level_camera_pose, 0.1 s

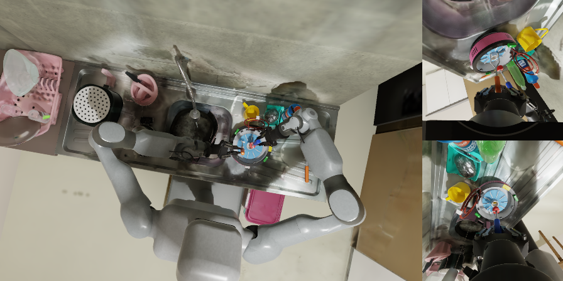R 216 1278 99, -47 86 -20, 32 -5 -95, 20. L 143 1309 62, 93 38 -2, 19 -40 90, 19. Camera 1490, 0 100 9, 100 0 0
R554819275453586480532495405020 L536827266593538498519460590019

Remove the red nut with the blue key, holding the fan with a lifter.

R563819275438578491505492400000 L542823264591541492518478596000
